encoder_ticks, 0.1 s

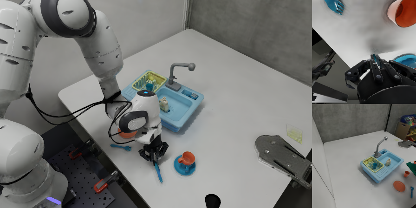R joints 27 45 -28 -140 15 170 102, 390 -134 32, -16 -30 -94, 92 -38 -4, 14. Camera 98 -436 878, 47 48 -74, 72 -69 1
2351,2564,1725,450,2223,3987,3207,14

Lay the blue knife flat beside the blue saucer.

2332,2595,1732,493,2231,3988,3217,0
